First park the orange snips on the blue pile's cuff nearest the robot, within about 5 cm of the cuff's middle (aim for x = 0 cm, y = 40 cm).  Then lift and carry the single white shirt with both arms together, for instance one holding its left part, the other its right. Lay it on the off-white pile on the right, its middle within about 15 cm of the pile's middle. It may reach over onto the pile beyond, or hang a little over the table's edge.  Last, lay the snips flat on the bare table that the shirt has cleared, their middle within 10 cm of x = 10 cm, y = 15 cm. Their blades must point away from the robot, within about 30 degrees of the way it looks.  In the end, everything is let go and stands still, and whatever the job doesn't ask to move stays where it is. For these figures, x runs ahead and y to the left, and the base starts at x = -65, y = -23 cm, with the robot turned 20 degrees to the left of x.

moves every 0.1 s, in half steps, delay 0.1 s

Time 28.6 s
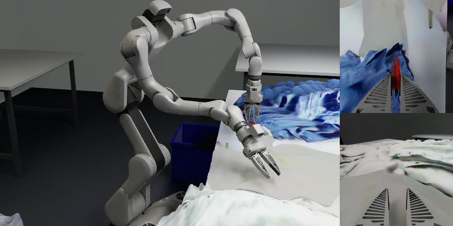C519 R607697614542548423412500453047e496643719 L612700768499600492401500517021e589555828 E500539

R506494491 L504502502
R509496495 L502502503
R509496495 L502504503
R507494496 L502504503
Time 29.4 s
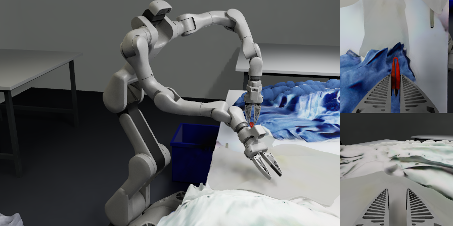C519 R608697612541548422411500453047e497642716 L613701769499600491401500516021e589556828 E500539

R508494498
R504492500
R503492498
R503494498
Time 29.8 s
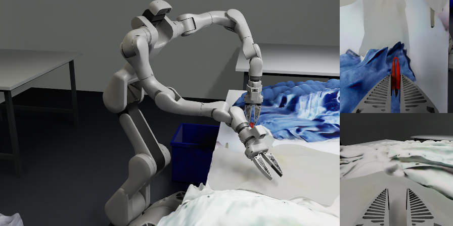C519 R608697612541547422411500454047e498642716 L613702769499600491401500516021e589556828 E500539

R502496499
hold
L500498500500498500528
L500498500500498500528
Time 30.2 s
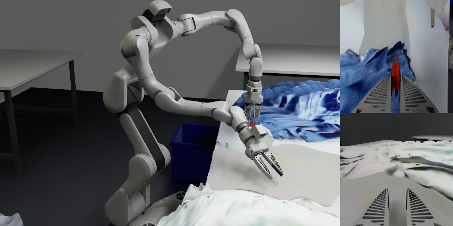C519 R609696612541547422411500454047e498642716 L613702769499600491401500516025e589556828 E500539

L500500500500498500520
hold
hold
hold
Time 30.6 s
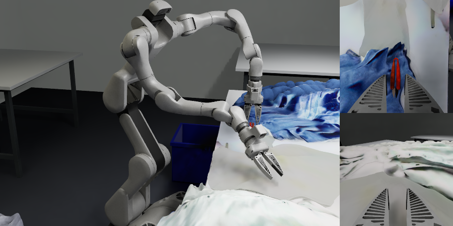C519 R609696612541547422411500454047e498642716 L613702769499600491401500515047e589556828 E500539

hold
L501488502
L501476502
L499468498
L497468499
L497468499
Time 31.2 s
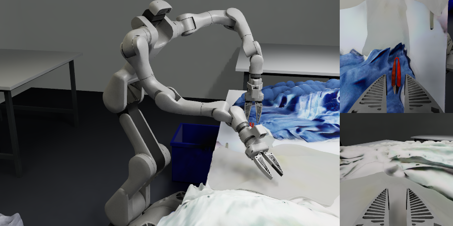C519 R609696612541547422411500454047e498642716 L613697769499600491401500515047e588554830 E500539

L497476499
L498476501
L497472502
L499468498
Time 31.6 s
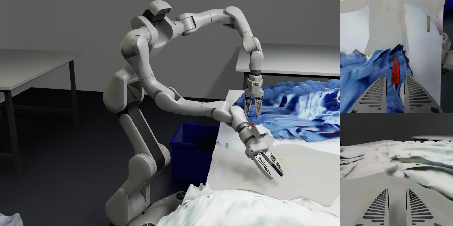C519 R609696612541547422411500454047e498642716 L613692769499600491401500514047e587551831 E500539

L502468499
L500468500
L500478500
L500490500
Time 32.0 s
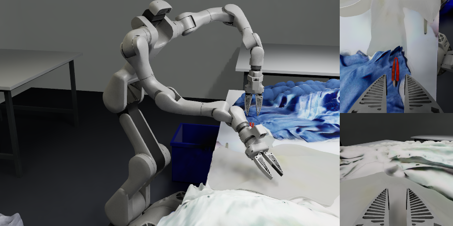C519 R609696612541547422411500454047e498642716 L613687769498600491401500514047e586549833 E500539

hold
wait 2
L499502491497502499500e501500497
L497512464493504500500e505506490
L494524422483506499500e512516478
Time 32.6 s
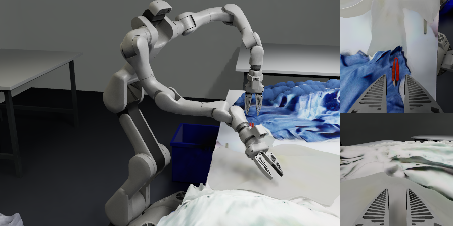C519 R609696612541547422411500454047e498642716 L613686768499600490401500515047e586549832 E500539

L484538386473504498500e517528471
L476544358466502498500e520538464
L471542335461498498500e522548456
L466536323458490500500e522556451
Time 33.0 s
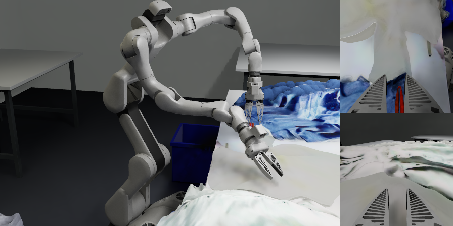C519 R609696612541547422411500454047e498642716 L611692743502596470401507516047e589554827 E500539

L466528323457482503500e521564450
L474520335455474504500e517568452
L485516357459468506500e513570457
L496512380465464508500e508568460
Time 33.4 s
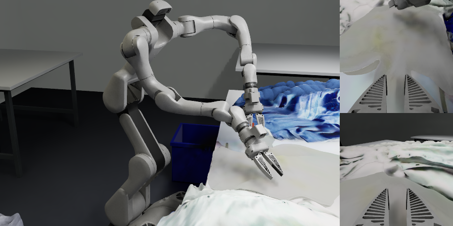C519 R609696612541547422411500454047e498642716 L608696709508582444400509498047e592565818 E500539

L506512407471464506500e504564465
L508514436478466506500e501556471
L508512460485472507500e499544479
L505510478491482505500e500528488
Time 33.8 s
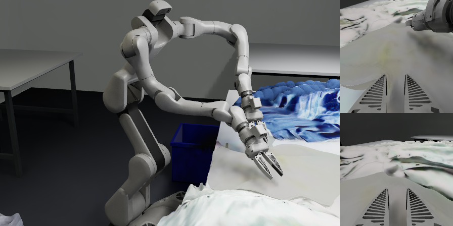C519 R609696612541547422411500454047e498642716 L610697692521571433404503473047e593576812 E500539

L502508492497492502500e500514496
hold
hold
L503498498
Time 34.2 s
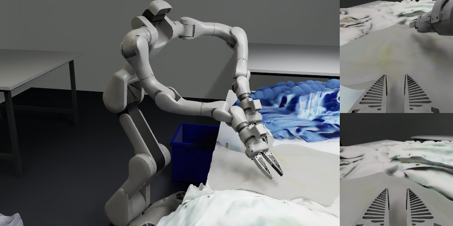C519 R609696612541547422411500454047e498641716 L610698690524570432405501468047e593579811 E500539

L503498498
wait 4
R503510501 L500506500
R504518500 L500512500
R504520500 L500514500
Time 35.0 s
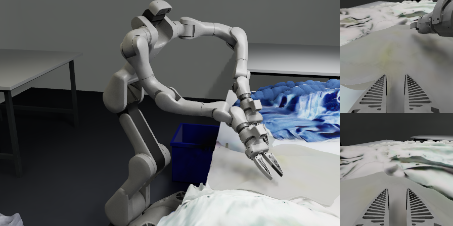C519 R609697612541547422411500454047e499641716 L611698690524570432406501467047e593580810 E500539

R504516500 L500514500
R504514500 L497514499
R506514501 L497512499
R506512501 L497512499
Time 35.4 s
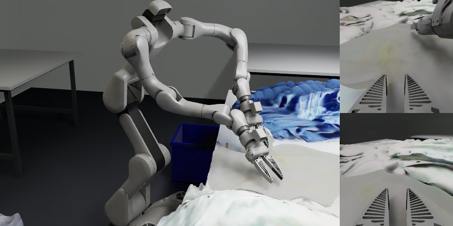C519 R609701612541547422411500454047e500640716 L611701690524570432406501467047e593582809 E500539

R504512500 L497510499
R504510500 L497510499
R504510500 L498508501
R504508500 L498508501
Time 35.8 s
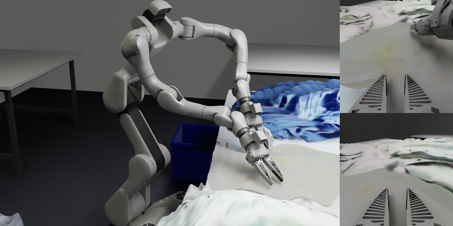C519 R610703612541547422411500454047e501640715 L611703690524570432406501467047e593583809 E500539

R503508501 L498508501
R503506501 L497508499
R503506501 L497508499
R504506500e496502490 L497506502
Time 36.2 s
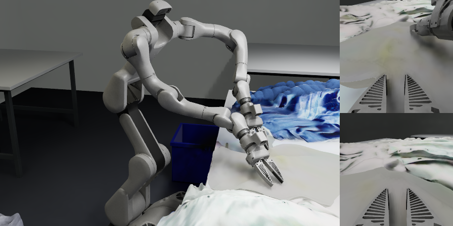C519 R610704612541547422411500454047e502639715 L611704690524570432406501467047e593584808 E500539

R503506501e496502490 L497504502
R502508499 L498506501
R500510500 L497506499498502501500
R502510503 L498506501
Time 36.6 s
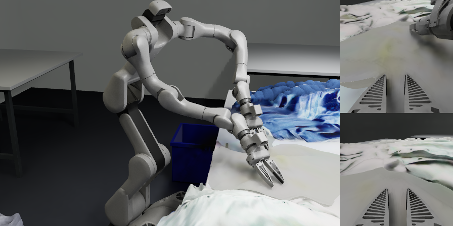C519 R610705611541547421411500454047e502639714 L611704690524569432406501467047e593584808 E500539

R502510503 L498506501
R502510503 L499506503
R501512506 L499506503
R501512506 L498506501
